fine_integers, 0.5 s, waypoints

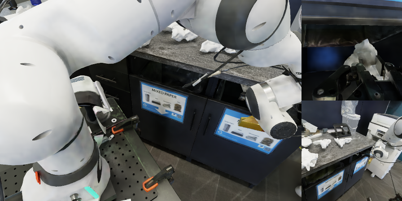R 767 38 -126, 65 66 -38, -70 71 5, 28. Camera 55 -263 436, 35 62 -70, 87 -49 0
76691,3846,-12573,-7287,18673,5481,2848

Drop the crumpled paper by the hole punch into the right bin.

73991,2398,-12074,-7471,19186,5309,8743
